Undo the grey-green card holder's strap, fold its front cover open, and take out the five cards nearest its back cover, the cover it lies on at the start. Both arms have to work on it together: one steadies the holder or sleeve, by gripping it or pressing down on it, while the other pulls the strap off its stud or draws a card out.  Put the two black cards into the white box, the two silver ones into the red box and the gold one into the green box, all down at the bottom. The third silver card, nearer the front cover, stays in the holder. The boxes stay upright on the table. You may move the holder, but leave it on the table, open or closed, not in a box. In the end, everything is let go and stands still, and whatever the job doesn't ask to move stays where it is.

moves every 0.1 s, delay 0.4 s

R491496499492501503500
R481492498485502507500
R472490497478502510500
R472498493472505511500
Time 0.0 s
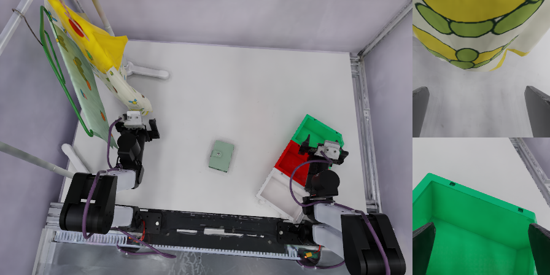C573 R602709323531502595593478470085 L439724344499528596600499502085

R474524488461507510500
R473537483457508509500
R470534481459508509500
R468525480464509509500
R466519481467509509500
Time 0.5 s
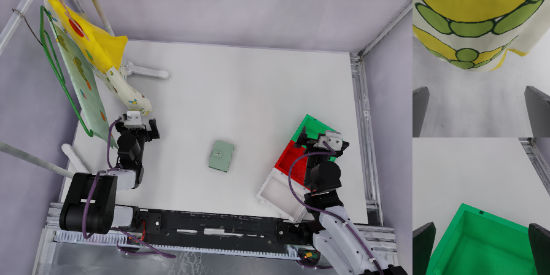C573 R592695326527506596595485474085 L439724344499528596600499502085

R465517481470509508500
R477514482477509505500
R476512482478509505500
R472509484478508506500
R474505488482506506500
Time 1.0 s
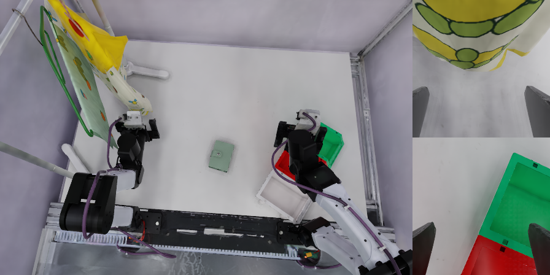C573 R574701326524553581597487480085 L439724344499528596600499502085

R468505488481505507500
R467507484478505507500
R470504487481505506500
R466505487480504507500
R466506483478504507500
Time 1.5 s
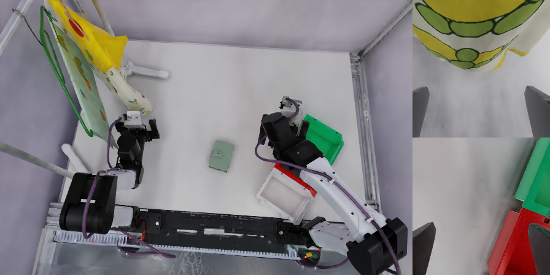C573 R562704324523573564597489477085 L439724344499528596600499502085

R470503486481504506500
R466505486480504506500
R465508482478504506500
R469506484480503505500
R466510484479503505500
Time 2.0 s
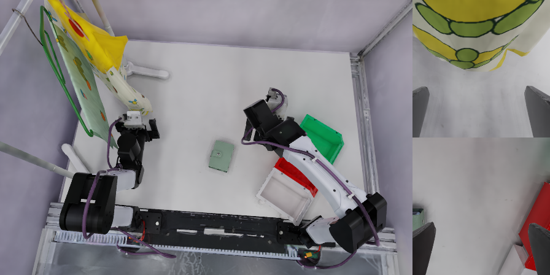C573 R550705324519586548597492476085 L439724344499528596600499502085

R466512482478503505500
R465512484479503505500
R469514483481503504500
R476513482483503503500
R482510483486502502500
